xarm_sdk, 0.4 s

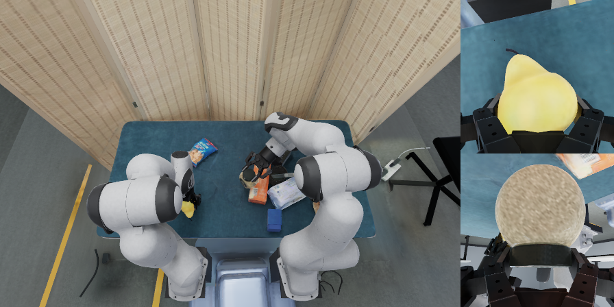R 363 -39 178, -53 68 -50, -79 -62 0, 56. L 251 259 61, -37 3 -93, 21 97 -6, 65. Camera -122 25 1242, 49 2 -87, 0 -100 -2
right.set_servo_cartesian([363.1, -39.4, 178.2, -179.7, 59.7, -51.7])
right.set_gripper_position(560)
left.set_servo_cartesian([250.8, 259.5, 61.3, -176.5, -21.6, 166.3])
left.set_gripper_position(650)

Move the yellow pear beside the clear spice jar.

right.set_servo_cartesian([363.1, -39.2, 178.2, -179.7, 59.7, -51.7])
right.set_gripper_position(386)
left.set_servo_cartesian([256.1, 297.1, 35.9, -175.5, -20.2, 178.6])
left.set_gripper_position(470)
